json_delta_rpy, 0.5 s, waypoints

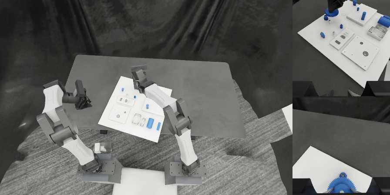R 498 36 75, 74 18 -65, 22 -97 -1, 30. L 332 322 107, 29 -70 -65, -92 -39 1, 28. Camera -92 -14 961, 49 0 -87, 2 -100 1

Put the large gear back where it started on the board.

{"right": {"position": {"x": -12.0, "y": -83.5, "z": 6.7}, "rotation": {"roll": -0.1, "pitch": -0.4, "yaw": -0.8}, "grip": 0.00}, "left": {"position": {"x": -0.7, "y": -0.7, "z": -0.1}, "rotation": {"roll": 0.0, "pitch": -0.1, "yaw": 0.0}, "grip": 0.37}}
